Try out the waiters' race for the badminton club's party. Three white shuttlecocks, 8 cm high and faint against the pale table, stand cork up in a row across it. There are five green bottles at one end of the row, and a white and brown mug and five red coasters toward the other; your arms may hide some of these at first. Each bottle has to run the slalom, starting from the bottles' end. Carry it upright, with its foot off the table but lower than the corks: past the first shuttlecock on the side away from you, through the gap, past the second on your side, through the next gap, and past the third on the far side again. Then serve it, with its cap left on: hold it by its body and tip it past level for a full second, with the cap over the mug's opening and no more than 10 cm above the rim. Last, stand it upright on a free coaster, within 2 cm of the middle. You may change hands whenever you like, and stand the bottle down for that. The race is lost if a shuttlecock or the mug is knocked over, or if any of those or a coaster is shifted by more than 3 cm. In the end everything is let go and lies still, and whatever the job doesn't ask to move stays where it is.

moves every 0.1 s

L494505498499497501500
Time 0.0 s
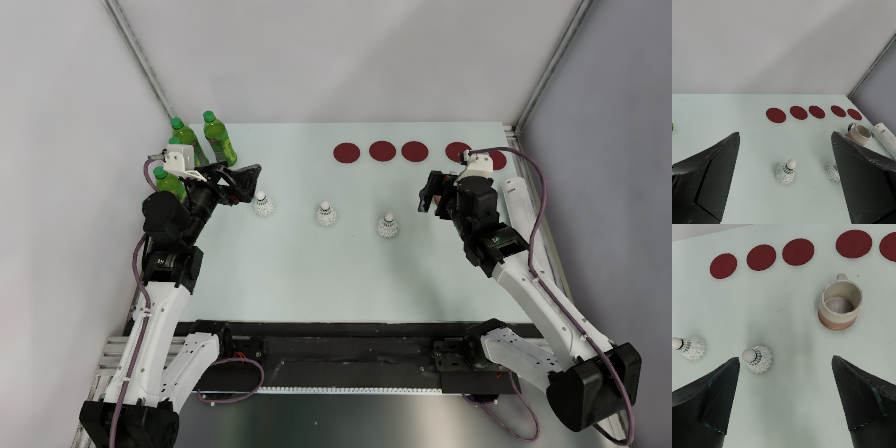C559 R557678376496539592598518496087 L446645374537490592586467462086

L488511496499494503500
L479520492498490505500
L470524490498486507500
L463527489497483508500
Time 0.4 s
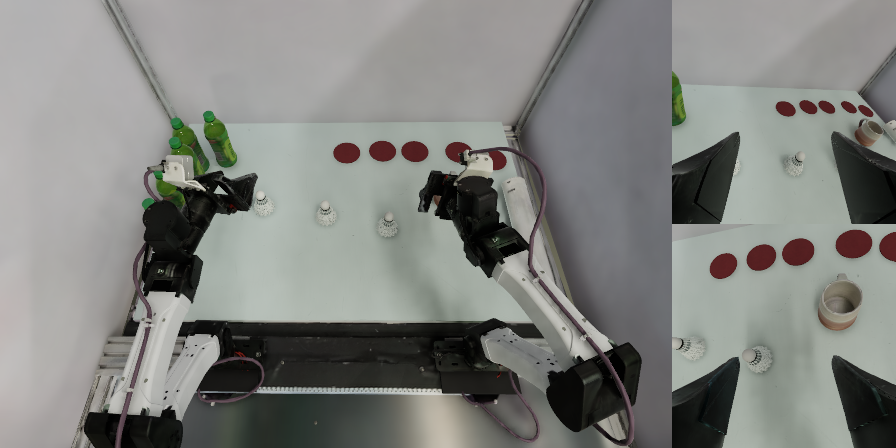C559 R557678376496539592598518496087 L442651372531493595590469468086

L462528490496482509500
L462530490495482509500
L462532490494482509500
L461532490494481509500
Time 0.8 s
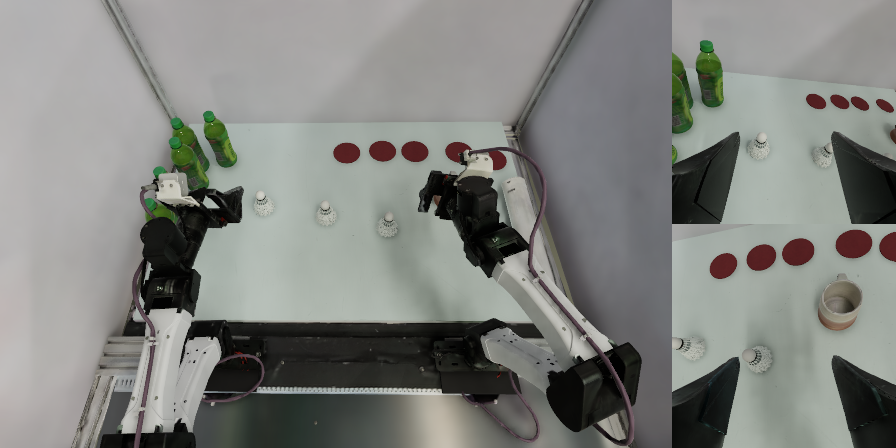C559 R557678376496539592598518496087 L432660368516498599595474484086

L461532490494481508500
L461532489494482508500
L460531489494482508500
L460531488493482508500
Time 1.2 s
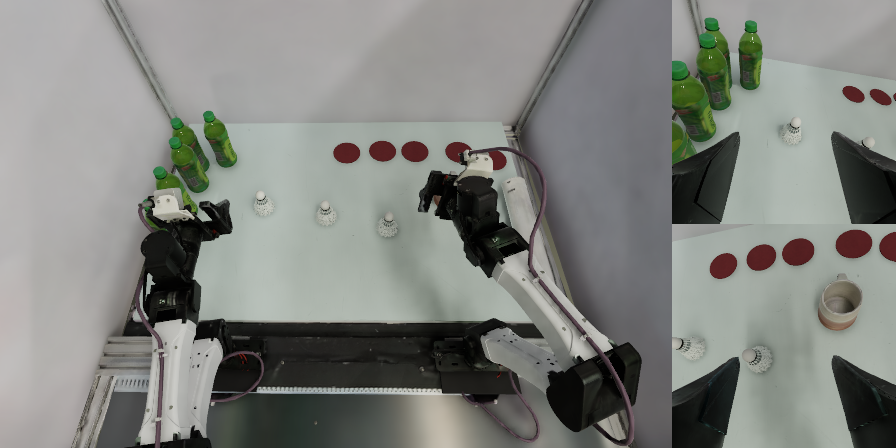C559 R557678376496539592598518496087 L421669365499504600598480502086

L462530488493483507500
L463529488493484507500
L463530488493484506500
L463530488493484506500
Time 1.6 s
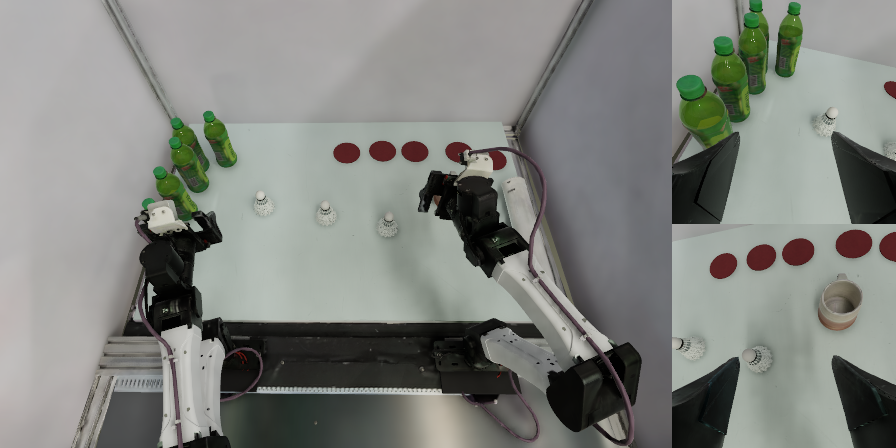C559 R557678376496539592598518496087 L412677362485509598598485516086

L464530489493484506500
L463528489493484506500
L465524491494486506500
L472514494496489505500
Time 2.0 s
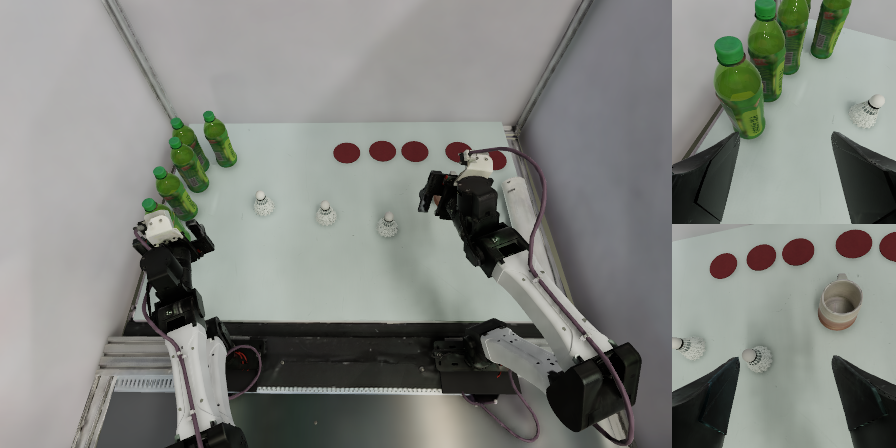C559 R557678376496539592598518496087 L401689359469518593594491533086

L475510498498491505500
L479505501499493505500
L478504502500493506500
L480502502500493506500
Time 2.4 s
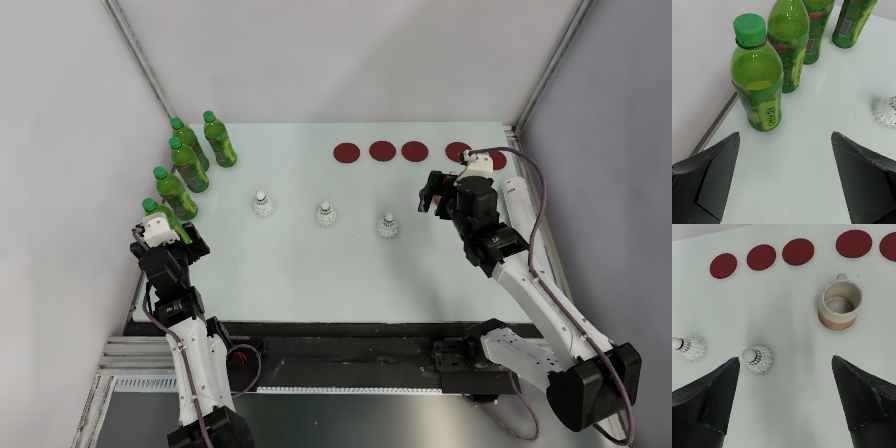C559 R557678376496539592598518496087 L396695359463523590592494539086

L483498502502494506500
L485495502502495505500
L485494503503495505500
L485495503502496505500
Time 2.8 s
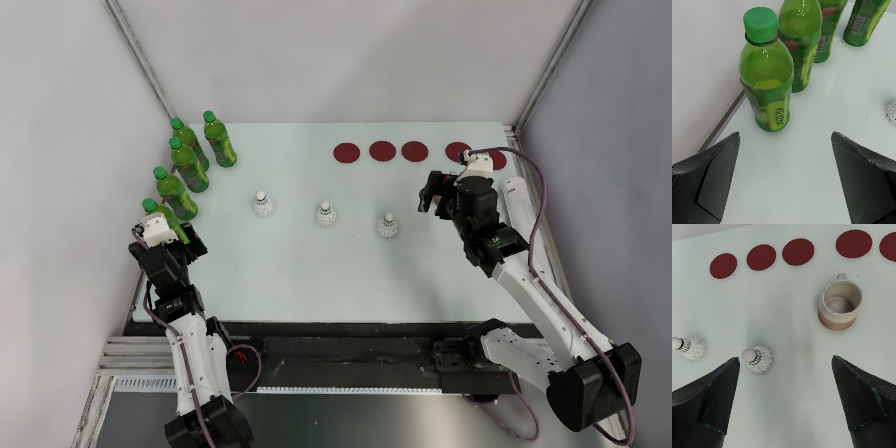C559 R557678376496539592598518496087 L394696359460523589591496542086

L486496504502496505500
L486496503502496505500
L489493503503497505500
L490491502503497504500
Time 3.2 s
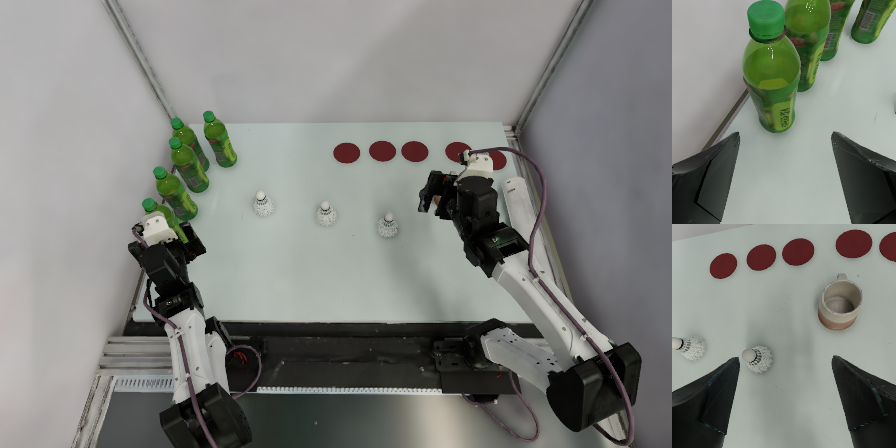C559 R557678376496539592598518496087 L392699360459525588590498543086

L492490501503497504500
L493490500504497504500
L493490500503498504500
L494490500503498503500
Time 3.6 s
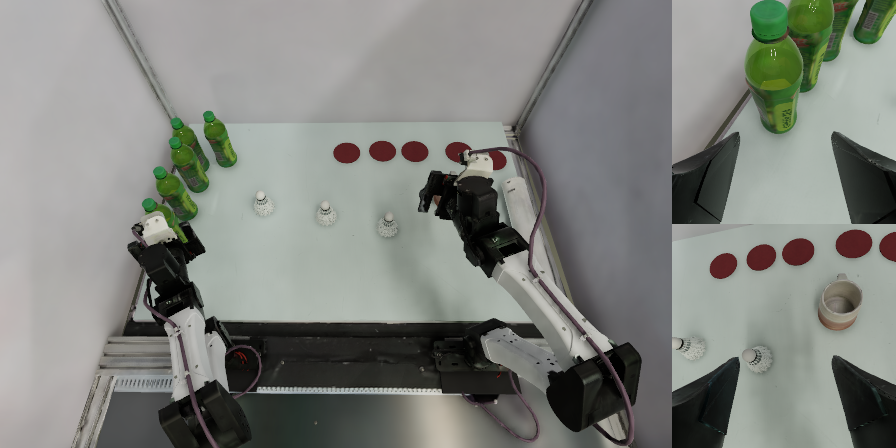C559 R557678376496539592598518496087 L391699360458524587590498544086

L494491500503498503500
L496493501502499502500
L498494501
L499497500
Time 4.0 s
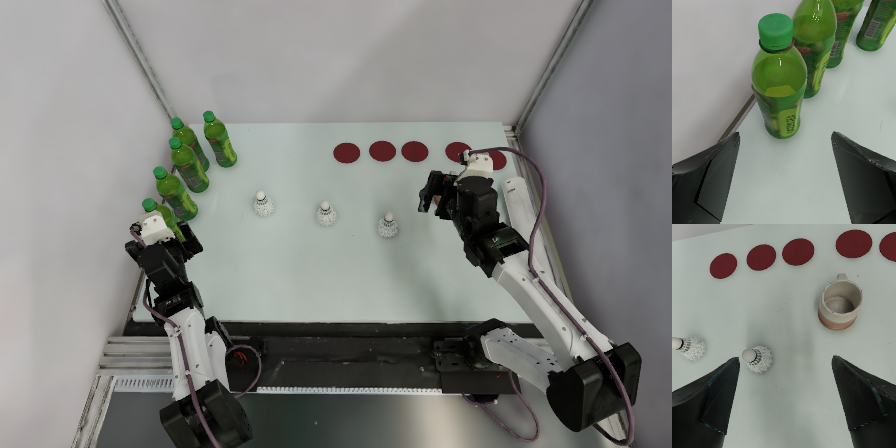C559 R557678376496539592598518496087 L390697360456522587589499545086

hold
hold
L496501507
L493504513
L486507524
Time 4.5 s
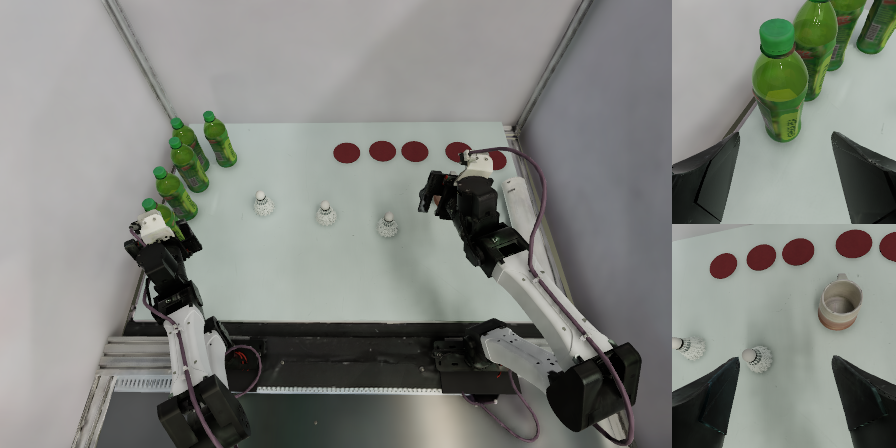C559 R557678376496539592598518496087 L389698362456522587589499545086

L482510531
L479504534503500502500
L480492534507500504500
L481478532511500506500
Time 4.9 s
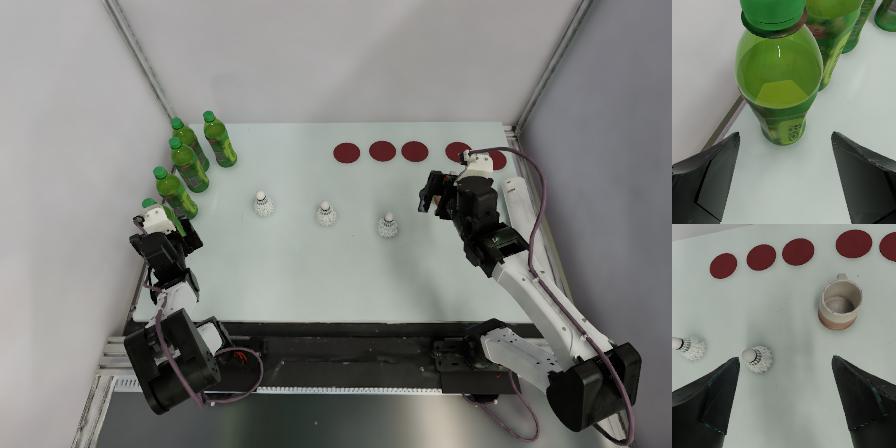C559 R557678376496539592598518496087 L385708369457531585589499545086

L483475530511500506500
L486480525508500505500
L488486520506500503500
L491489516505500502500
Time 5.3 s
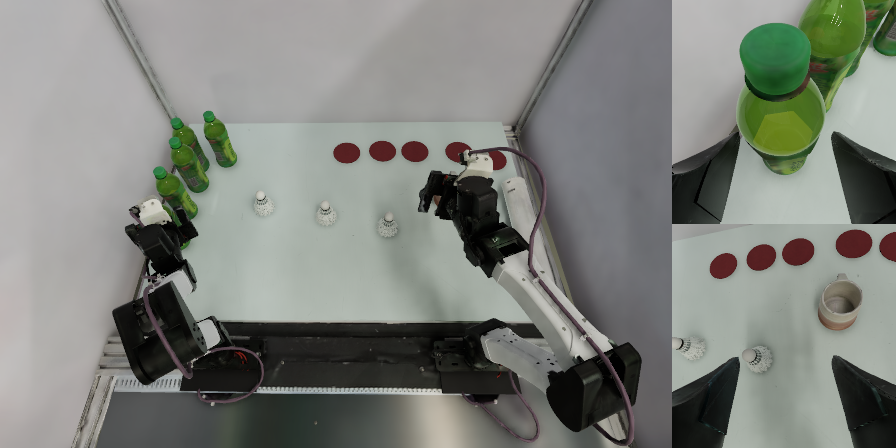C559 R557678376496539592598518496087 L381706376456525586589499546086

L493490512504500502500
L494492511503500502500
L494492512503500501500
L493494513
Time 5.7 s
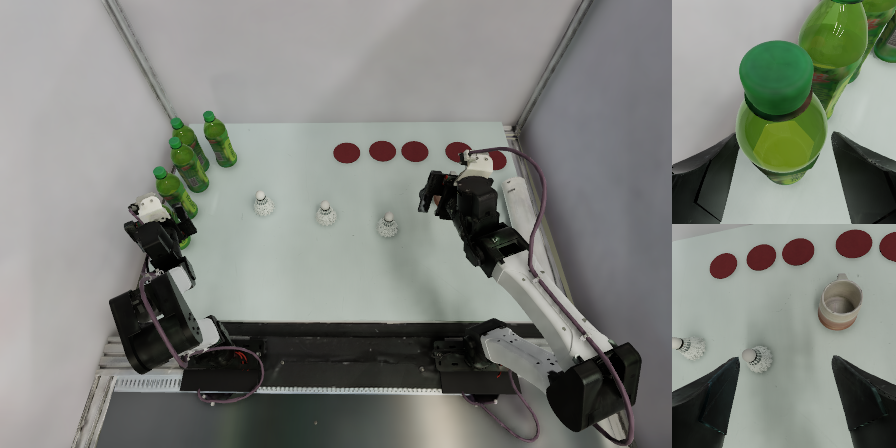C559 R557678376496539592598518496087 L380706378456523587589500546086

L494495513
L495495510
L497494507
L498493506
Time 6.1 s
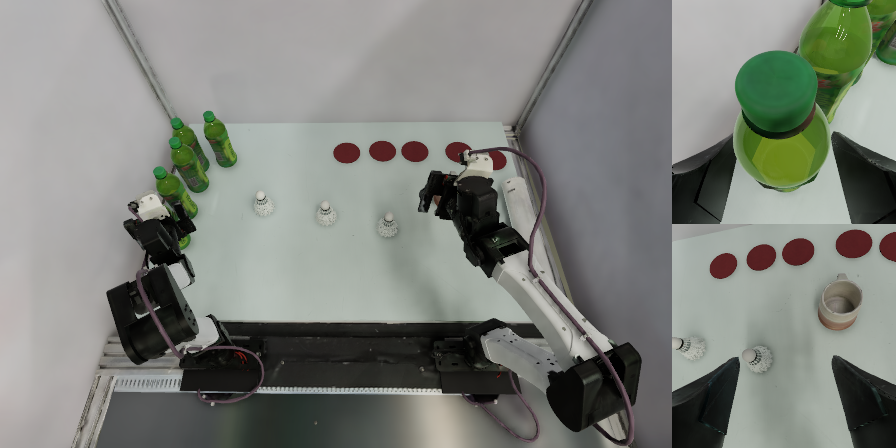C559 R557678376496539592598518496087 L379706380456523587589500546086

L498493505
L498494505
L498494505
L499495504
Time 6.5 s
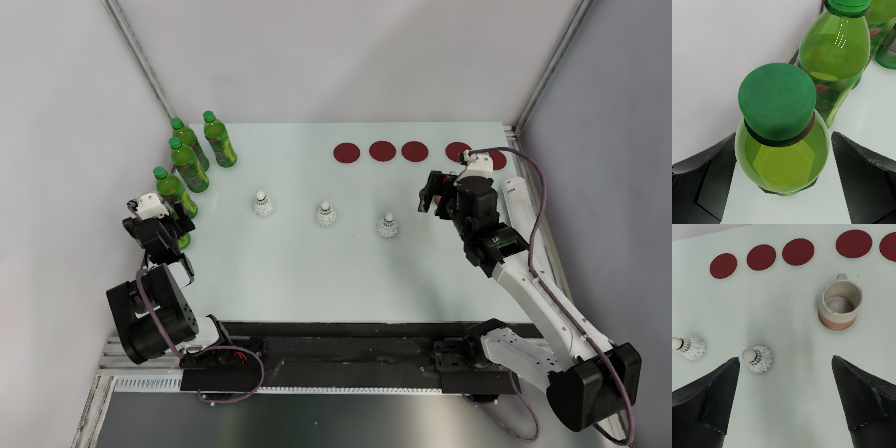C559 R557678376496539592598518496087 L378705380456522587589500546086

L500498503
L501500501
hold
hold
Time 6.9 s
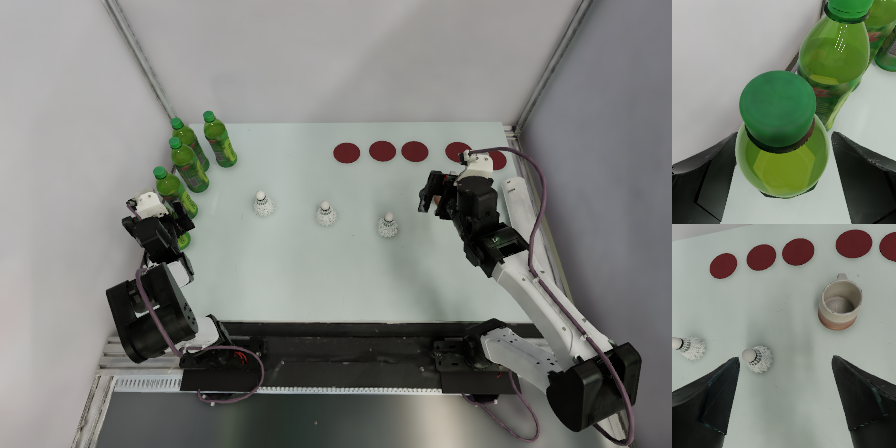C559 R557678376496539592598518496087 L378704381455521587589500546086

hold
L501500500500500500460
L500500500500500500460
L500500500500500500460
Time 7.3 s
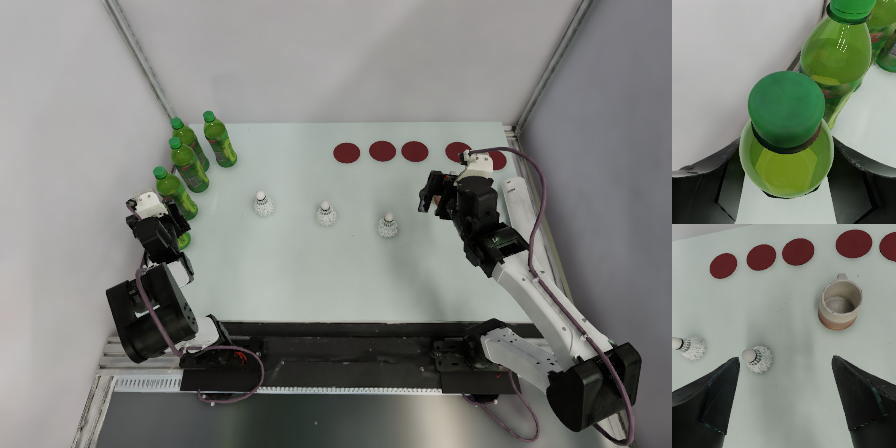C559 R557678376496539592598518496087 L378704381455521587589500546065

L501501500500501500460
L502501501500501500460
L501500501500501500460
L501494500
L500489500
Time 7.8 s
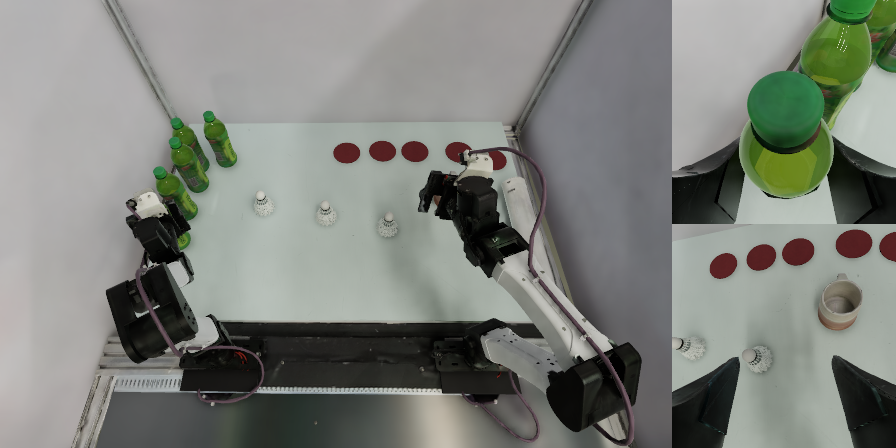C559 R557678376496539592598518496087 L378704381455521587589500546065

L501479500
L501469499
L501464500
L499461501504500502490
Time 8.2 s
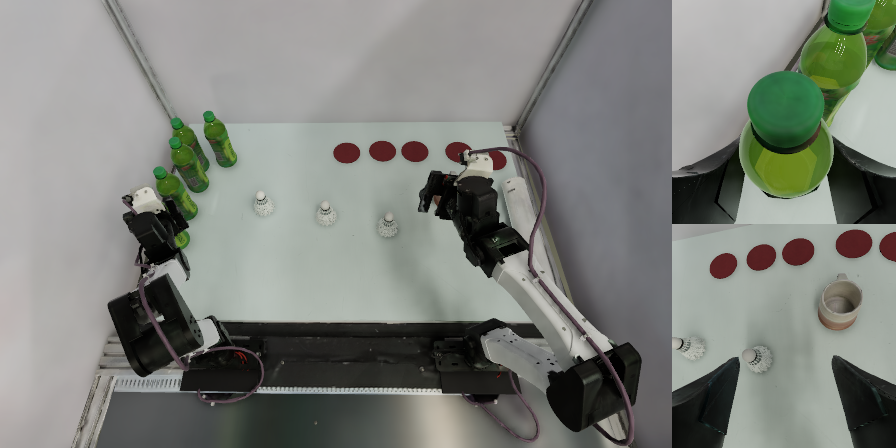C559 R557678376496539592598518496087 L378700380455525586589500546065

L499469502504500502490
L499479501503500502490
L500484501503500502490
L499482502504500503490
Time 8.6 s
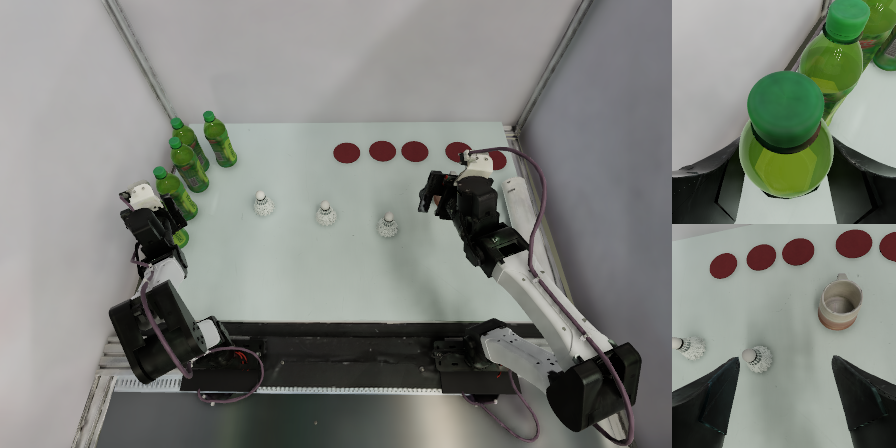C559 R557678376496539592598518496087 L378700380456528585589499546065

L498479503506500504490
L498477503507500504490
L498477504507500504490
L498479504506500504490
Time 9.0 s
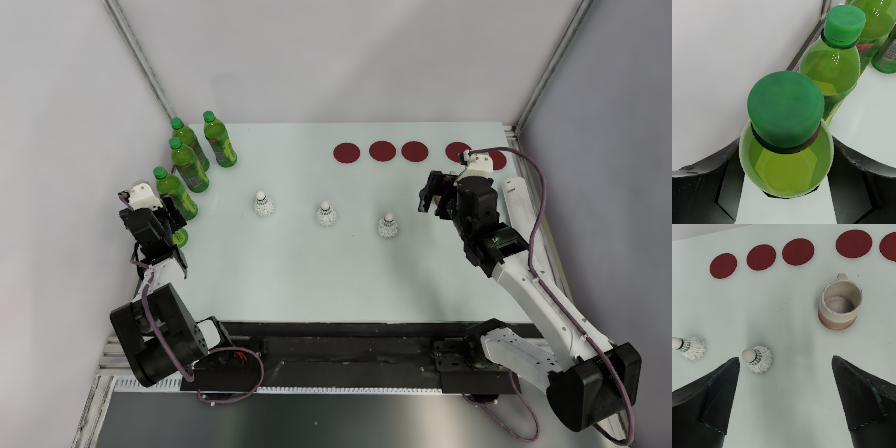C559 R557678376496539592598518496087 L378697380455525586589500546065

L498485504505500503490
L498492502503500502490
L499498501
hold
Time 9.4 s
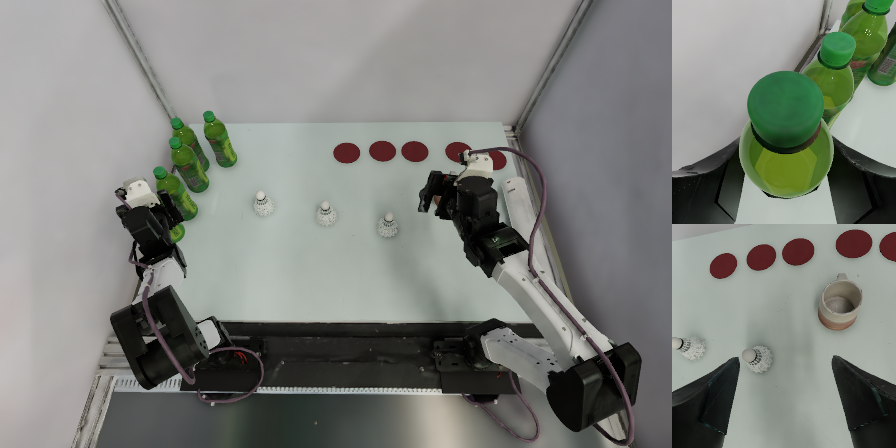C559 R557678376496539592598518496087 L378693381455521587589500546065

L501502500
L500503499
L500504499
L500504499
L501504499
L501504499
L501504499
L501504499
L509504500499502499490
L517504501499503499490
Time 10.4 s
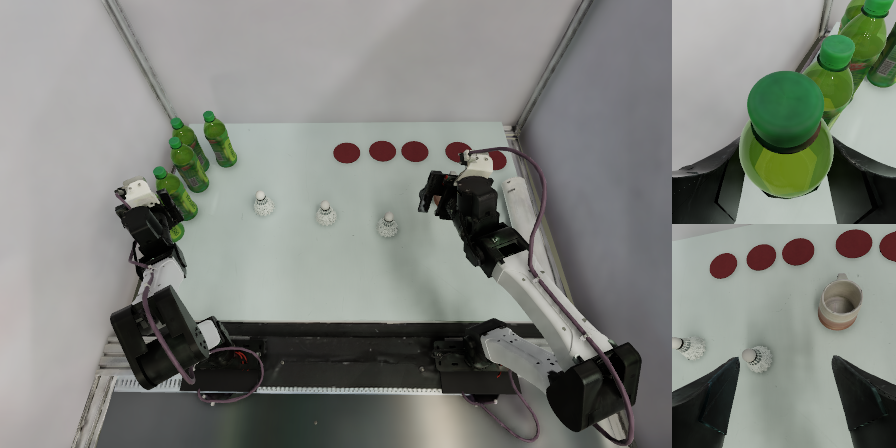C559 R557678376496539592598518496087 L378693381455520587589500546065

L530504505499505499490
L542504507499507499490
L545506510498507498490
L543509511497505498490
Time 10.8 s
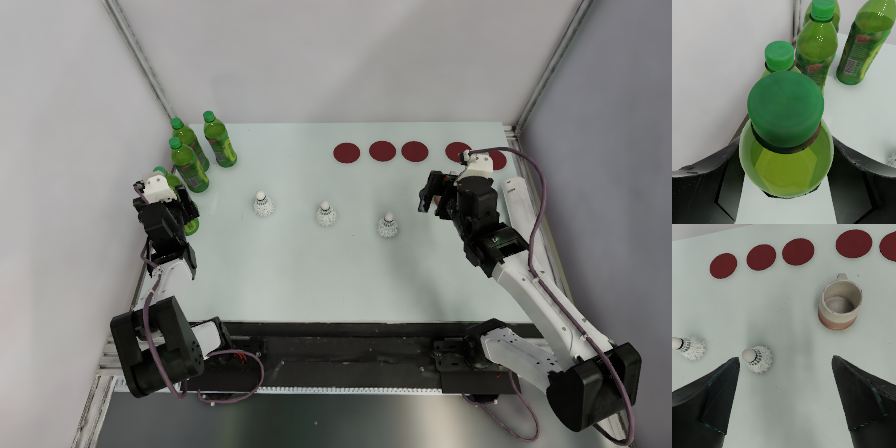C559 R557678376496539592598518496087 L391691385464518592593500537065

L537512515496504497490
L534513519496504498490
L528512525496504498490
L525507532498504498490
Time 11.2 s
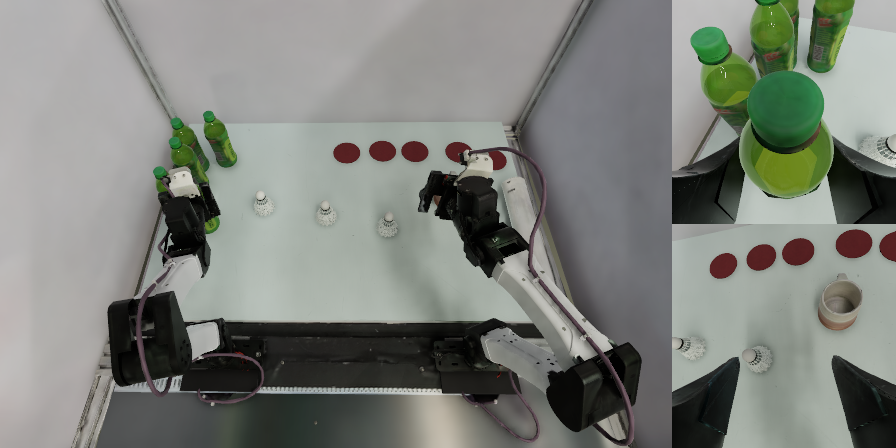C559 R557678376496539592598518496087 L402695389471522593596501530065

L521496540501505499490
L518488544504505499490
L516487546504506499490
L516489546504507499490
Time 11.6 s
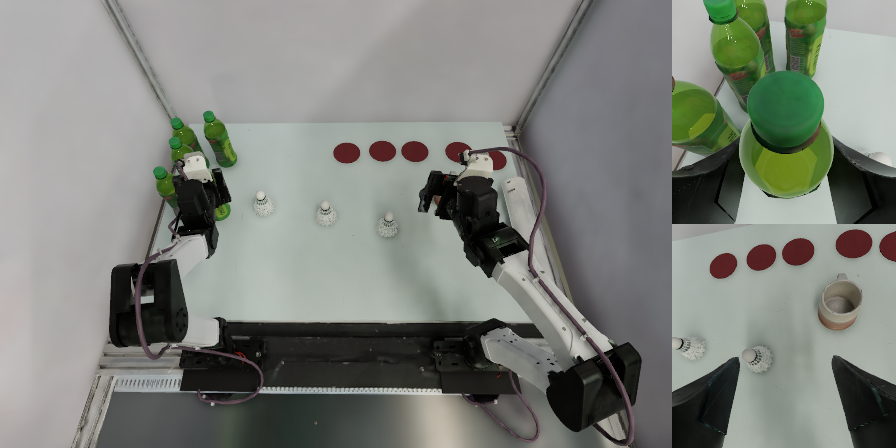C559 R557678376496539592598518496087 L408696402478523595597501523065

L517492546503508499490
L519493547502510499490
L523494546502511500490
L525494546502512500490
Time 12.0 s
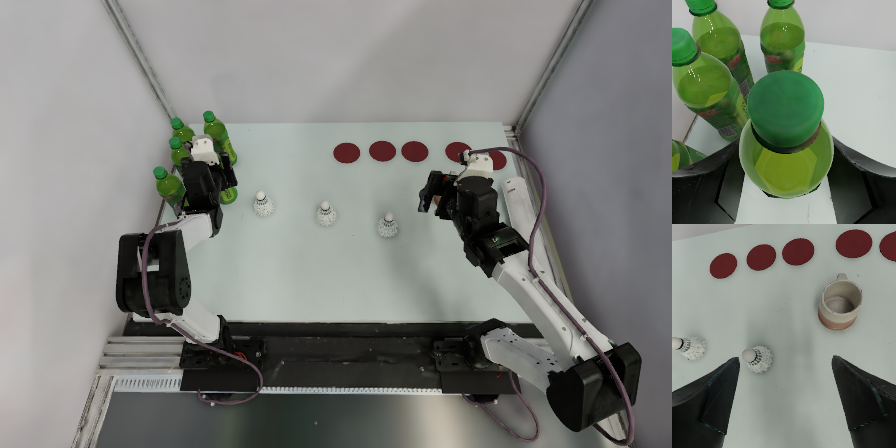C559 R557678376496539592598518496087 L413695416485523596599500516065

L529495543502512500490
L532496541501512500490
L537496536501512501490
L541496533500512501490
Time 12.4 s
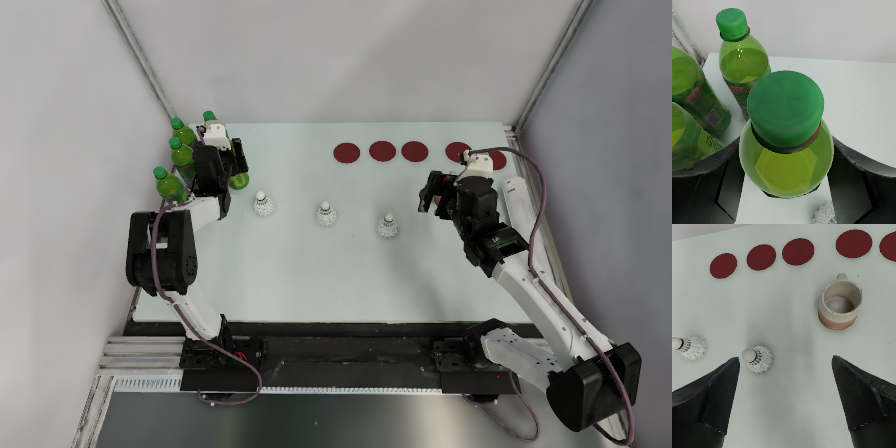C559 R557678376496539592598518496087 L421694427494520598600499506065

L545498526500512501490
L547501522499512501490
L548504514498511501490
L549505509497511501490
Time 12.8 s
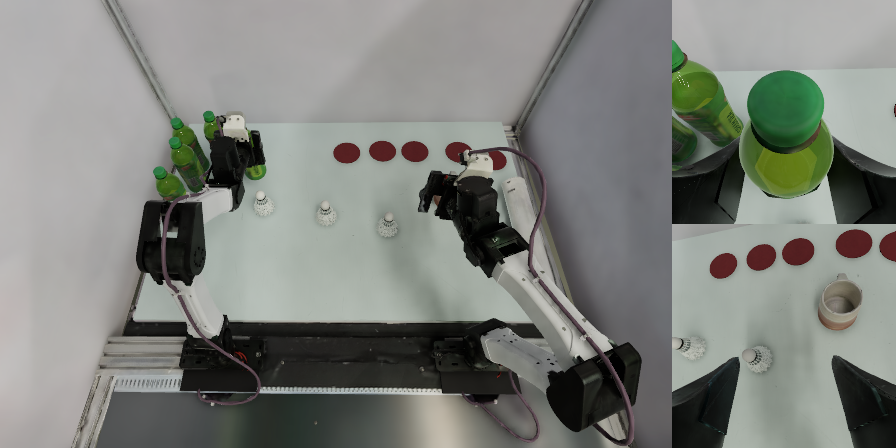C559 R557678376496539592598518496087 L435692433505519598600499495065

L549505501497511501490
L549504496497510501490
L547505490497510501490
L546505484497510501490
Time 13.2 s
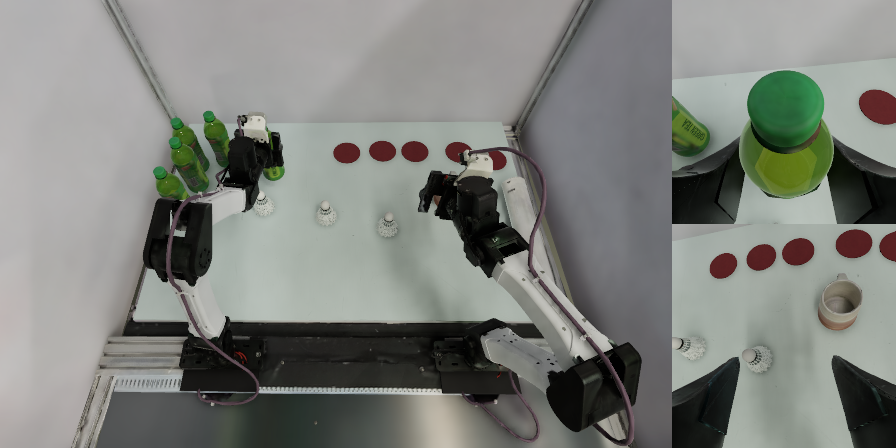C559 R557678376496539592598518496087 L449693432515519597599499485065

L542505476497510501490
L537505469497510501490
L531503460498510501490
L527494457500510501490
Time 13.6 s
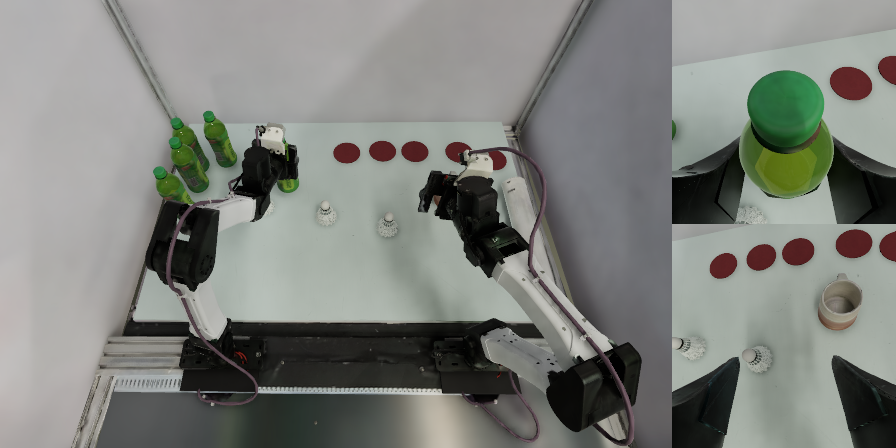C559 R557678376496539592598518496087 L460698424524524594597499475065

L521487455502510500490
L518485454503511500490
L512487453503512500490
L509491451503512500490
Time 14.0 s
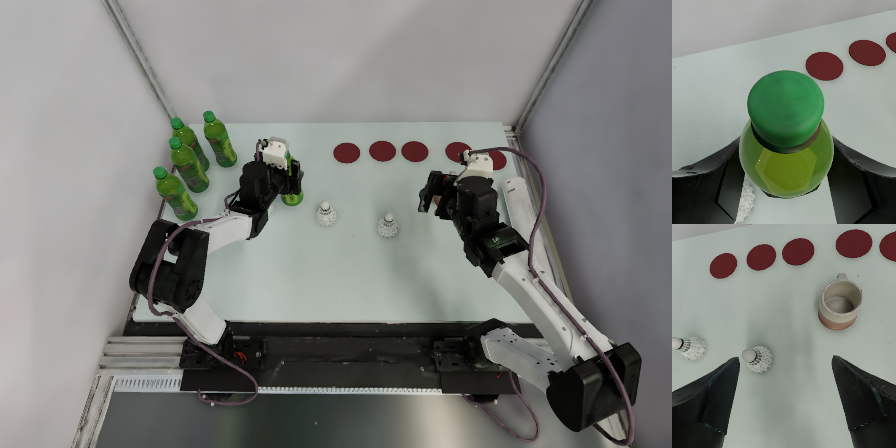C559 R557678376496539592598518496087 L463696410532523592594498467065

L509493451502513500490
L510494451502513500490
L515495451502514501490
L519497451501514501490
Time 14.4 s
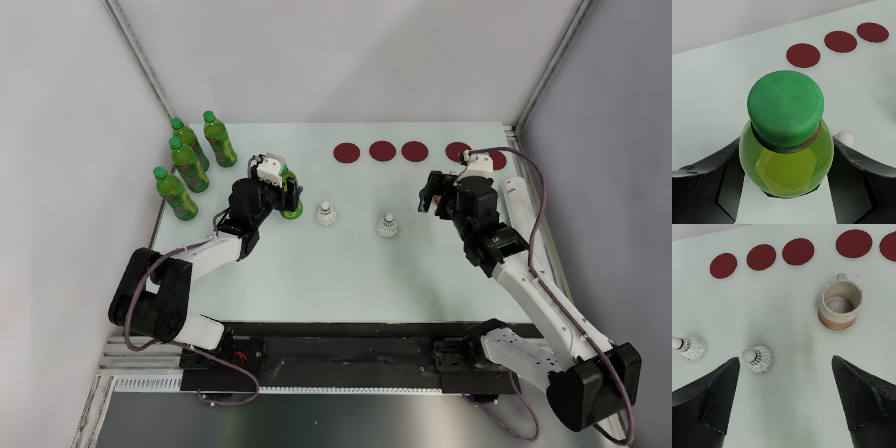C559 R557678376496539592598518496087 L465693397542520589591498458065

L525501452500514501490
L528505454499514502490
L532509458497513502490
L534512461496513503490
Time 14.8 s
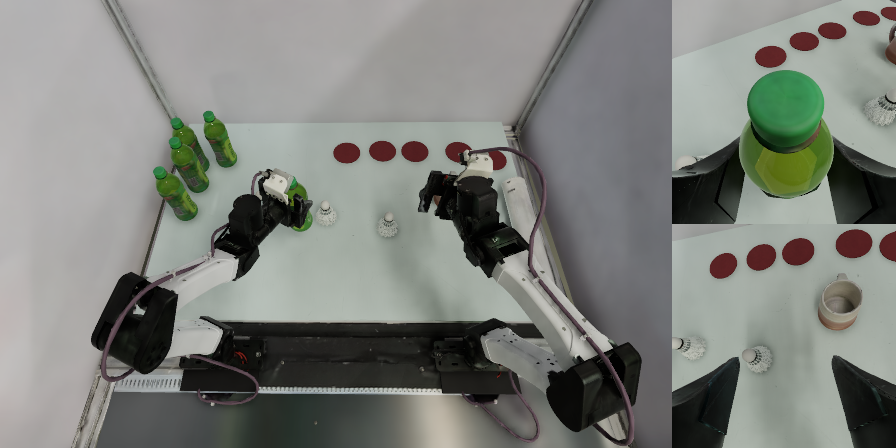C559 R557678376496539592598518496087 L473691384554517583584499446065

L537512467496512503490
L537513471496510503490
L538512476496509503490
L538512480496507503490
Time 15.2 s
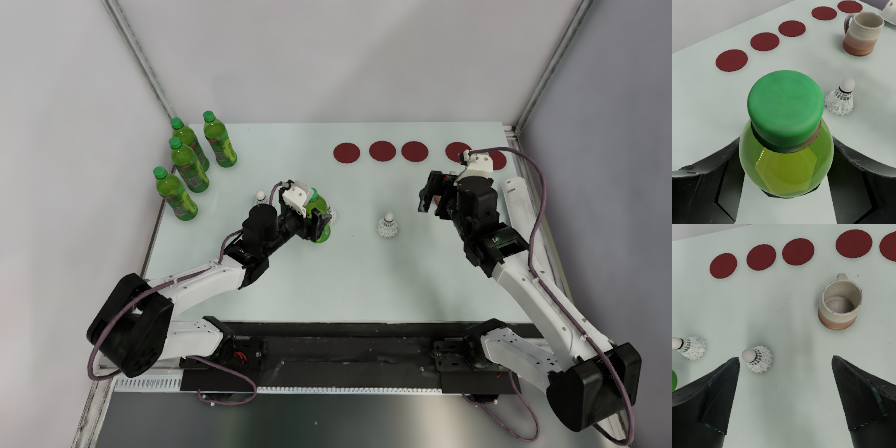C559 R557678376496539592598518496087 L486691375565518574576500434065

L539513485496506503490
L537512491497505502490
L529504497499503500490
L518505501
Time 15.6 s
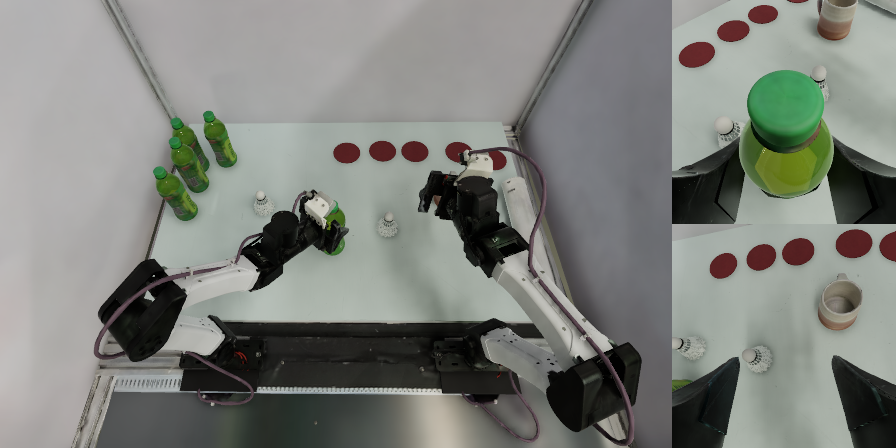C559 R557678376496539592598518496087 L496697370569524568570500429065

L511506503501499498490
L509509504
L507509502
L505511500
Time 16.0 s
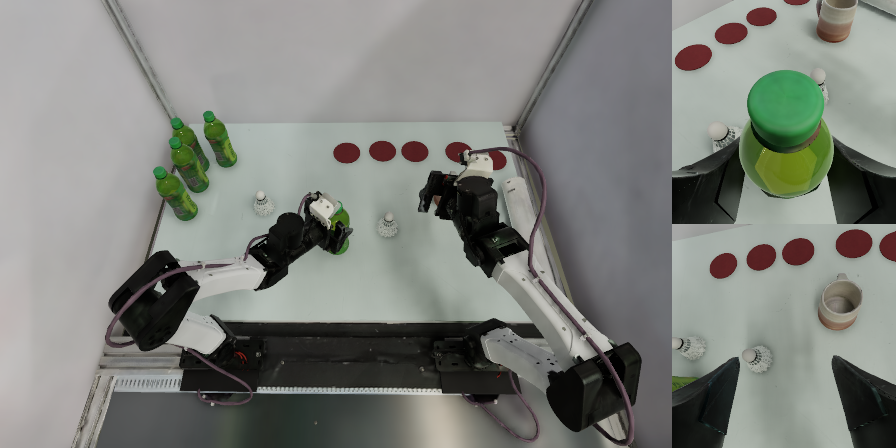C559 R557678376496539592598518496087 L499699371569522569570501429065

L502512499
L501514498
L500515497
L499517497
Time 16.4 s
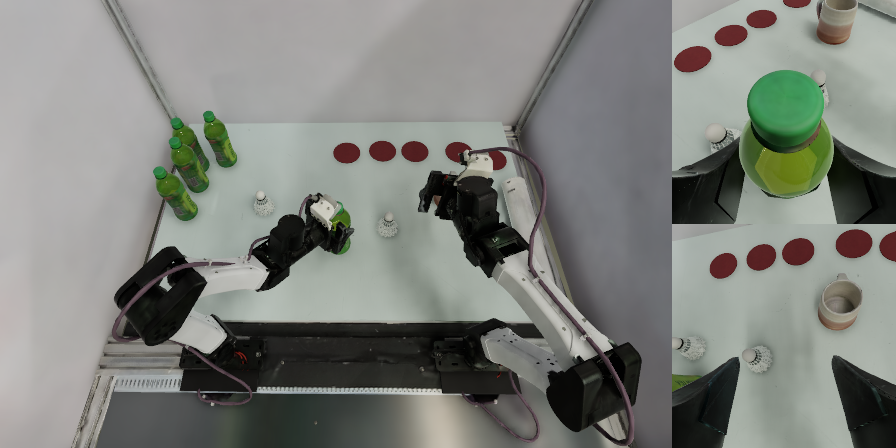C559 R557678376496539592598518496087 L499700372569520569570501429065

L500516497
L500518497
L499518496
L499515496
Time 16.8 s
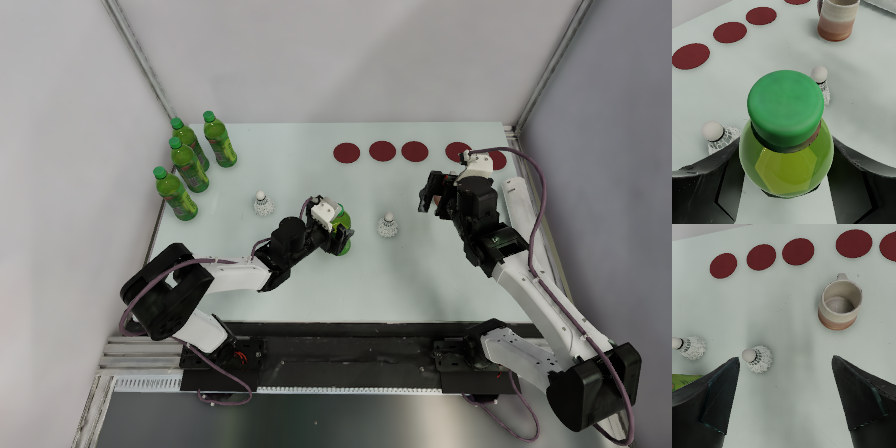C559 R557678376496539592598518496087 L499702372569520569570501429065

L499510496
L500508496
L499509496
L499510496
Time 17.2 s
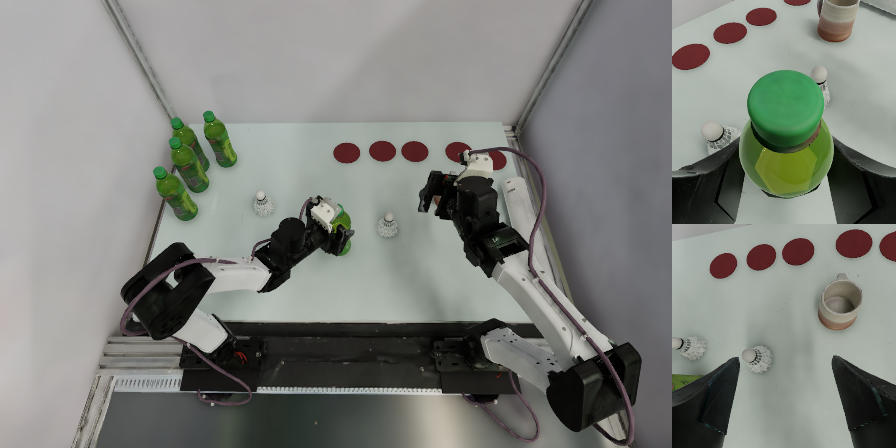C559 R557678376496539592598518496087 L499702372569519569571500429065

L499510496
L499508498
L500504499
hold
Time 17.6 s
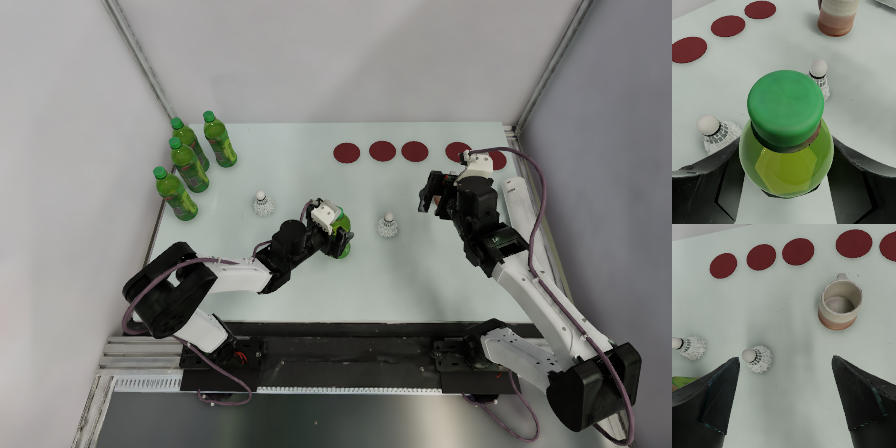C559 R557678376496539592598518496087 L499704371569521569571500429065

hold
R495502498501495499500 L500501500500501500521
R490504497501490499500 L500501500500501500521
R483507494503483498500 L494498494500501500520
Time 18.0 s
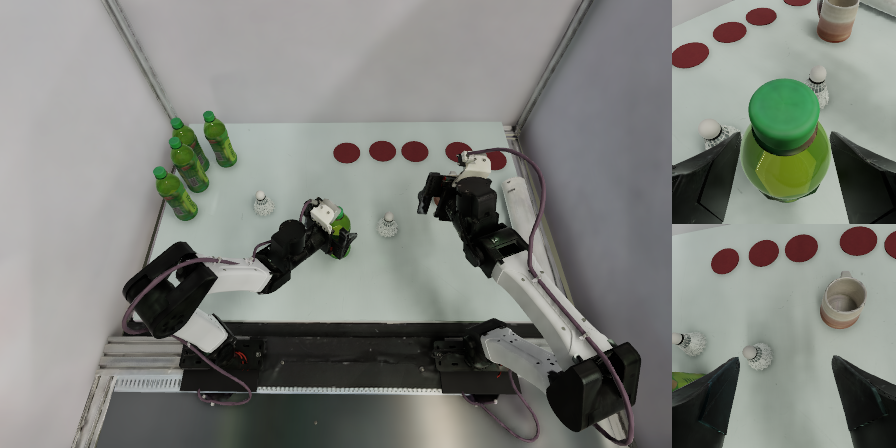C559 R556679375493541591598518500087 L500702371569518570571499430084

R477507493505477498500 L487500486498501502500
R474504493508473498500 L477498476497501503500
R472500494509471499500 L470492469497500503500
R470499494511470499500 L463494469496498504500
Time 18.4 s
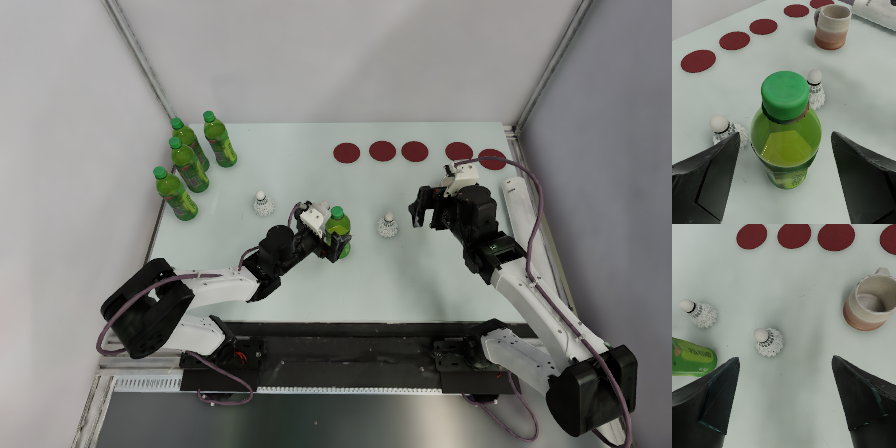C559 R550685373474540588596516522087 L494696366570513570571499430085

R468498493511469499500 L459503471494496506500
R468499492511468500500 L454516478491493508500
R468498492512468500500 L449525484490490509500
R468500492511468501500 L444530493489486510500
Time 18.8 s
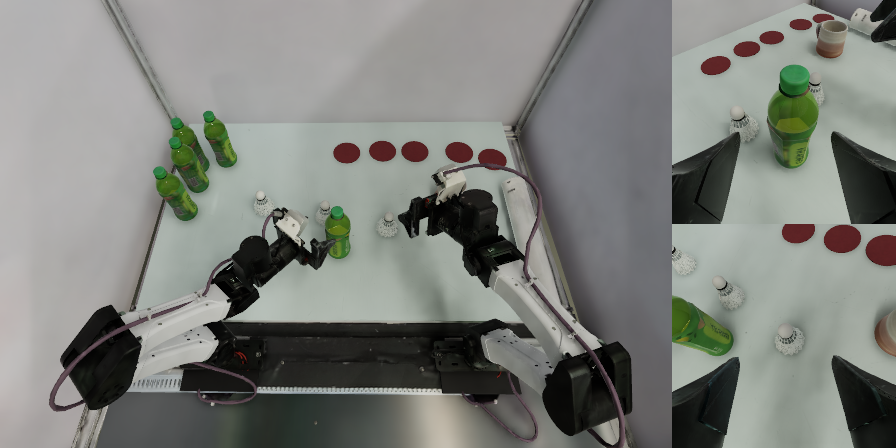C559 R542687371451536579587514548087 L483689360567509574574499433085

R467503491511467500500 L442531498488484509500
R467502490511467501500 L443531501488483509500
R468502489511467502500 L443532502488483508500
R468502488511468502500 L444533503488483508500
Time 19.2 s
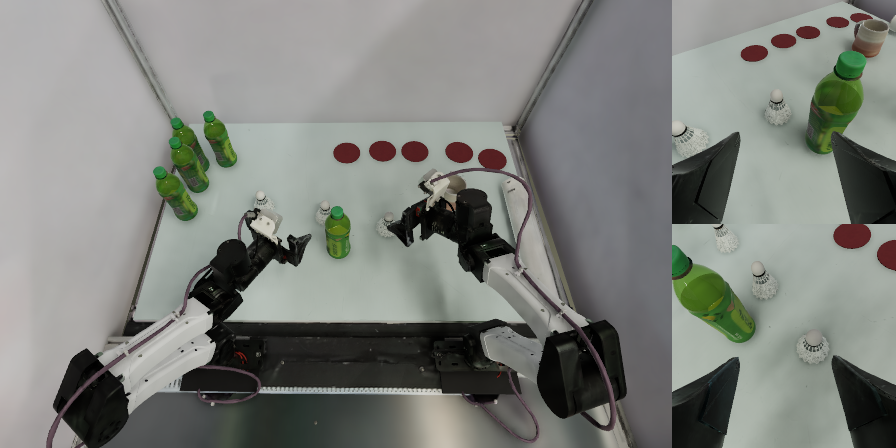C559 R533691369430533564570512571087 L468689362554509584584499446085

R468502488512468503500 L445532504488483507500
R468503488512468503500 L448531504488484506500
R467504487512467504500 L449530503488484506500
R463505486511467504500 L451529502489485505500
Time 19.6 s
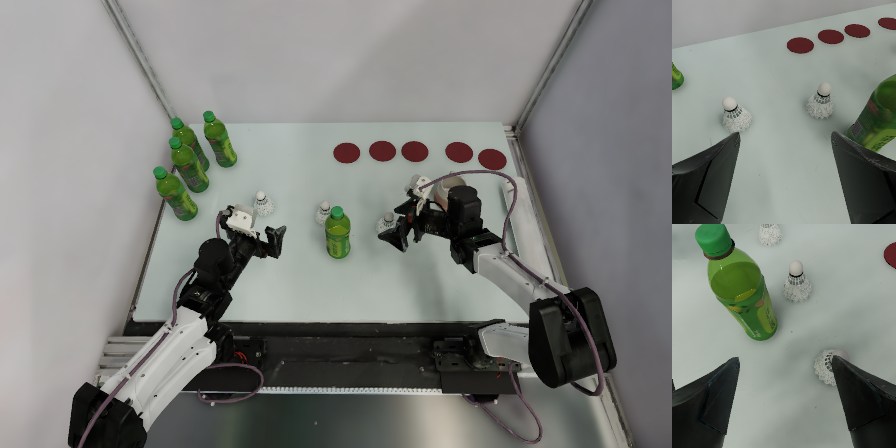C559 R526695367417529547551510585087 L453689366537511592593499462085

R460503486512467505500 L452528502489486504500
R461498489512472505500 L453527502489486504500
R464491494513476506500 L454526503489486503500
R476483499513484506500 L455524503490487503500
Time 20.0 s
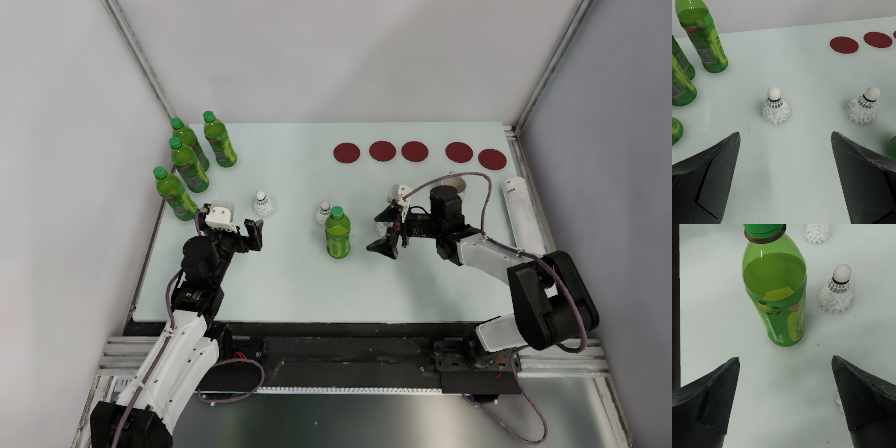C559 R515701363407527524526508596087 L436690370517513598598498483085

R485481501511490505500 L455523503490487503500
R492482501509494504500 L455519504492487502500
R494484501507495503500 L456515506493487502500
R494485501506496503500 L456509508495487502500
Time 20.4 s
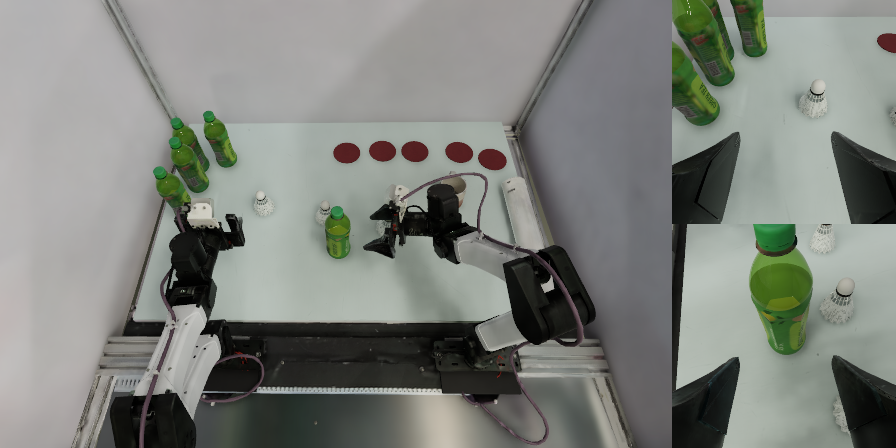C559 R514700364405524521523504597087 L421695372500519598600498500085

R494485500506496503500 L456505509496486502500
R495487501505497503500 L455500510498486502500
R497491500503498502500 L454493512500486502500
R499494500 L452492514501485502500
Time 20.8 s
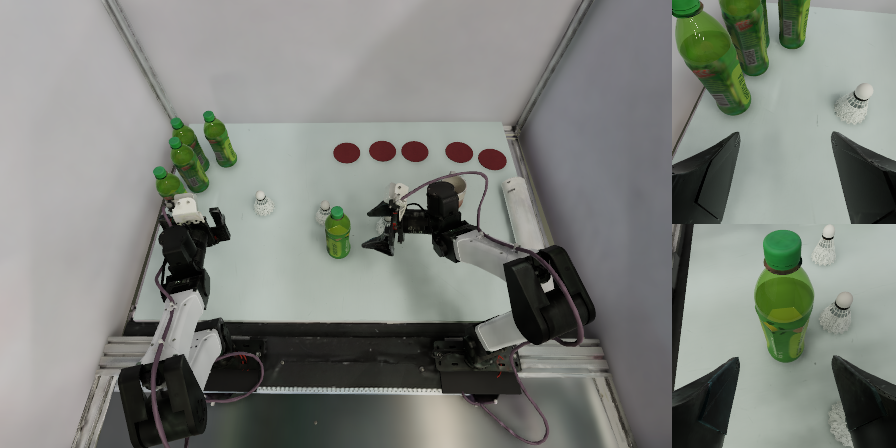C559 R512697364404521519520501598087 L408698376485522596599497516085

R500497500 L454493514500486502500
L466493511500490502500
L469493510501491502500
L473494509501492502500
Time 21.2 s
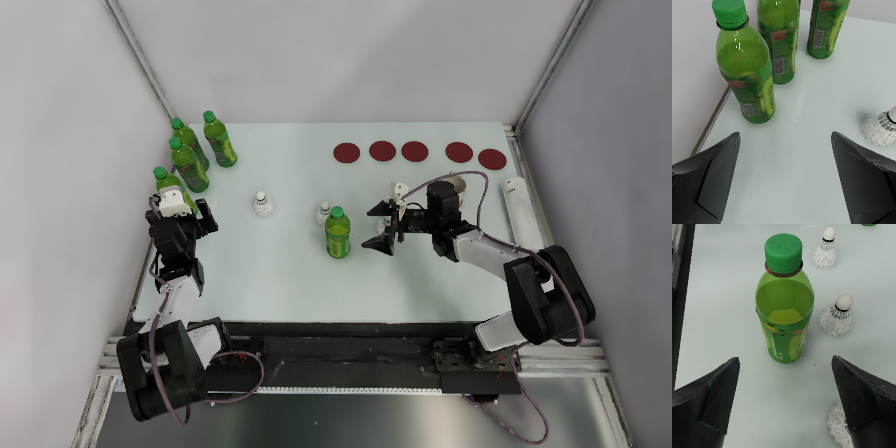C559 R512697364404521519519501598087 L400697379476522595597498525085

L473497509500492502500
L475498507499492501500
L479496505499494501500
L481496505499495501500
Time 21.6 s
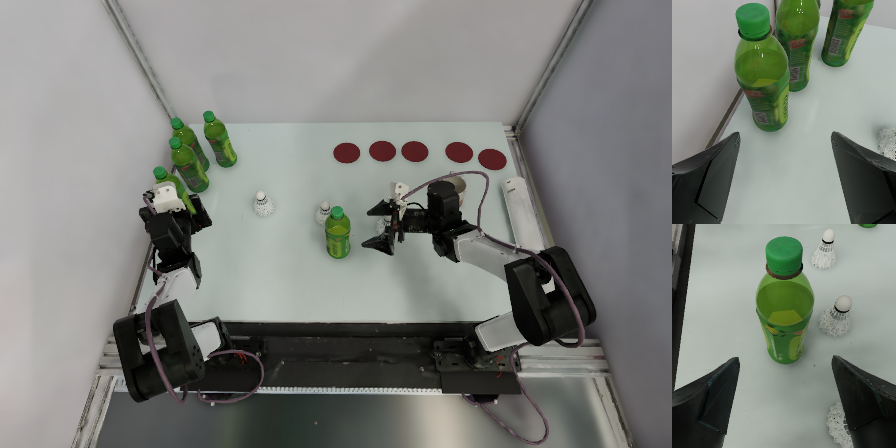C559 R512697364404521519519500598087 L394697382470520593595498531085

L484498504498495501500
L485501505498496501500
L485502504497496501500
L485502504498496500500
